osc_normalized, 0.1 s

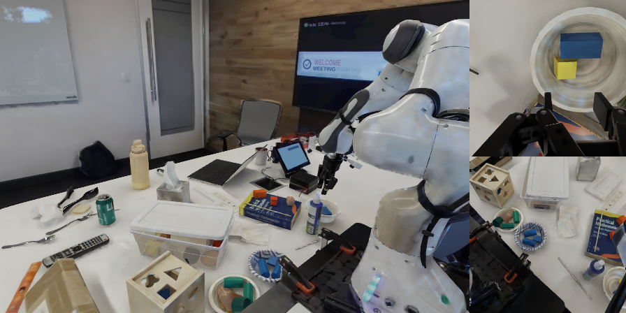R 409 -441 138, 15 4 -99, -80 59 -10, 46. Camera -93 563 667, 69 -64 -35, -67 -74 4

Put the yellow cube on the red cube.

[0.004, -0.002, -0.050, -0.004, -0.003, -0.001, -0.06]
